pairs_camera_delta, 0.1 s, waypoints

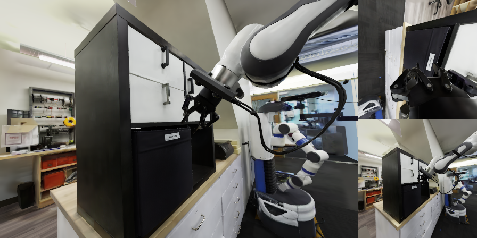R 37 25 458, -52 79 31, -72 -61 34, 52. Camera 379, -6 -100 5

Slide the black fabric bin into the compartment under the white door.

position x=-15 y=+1 z=+13 rotation rx=+0.6 ry=+3.5 rz=+2.7 grip=+1
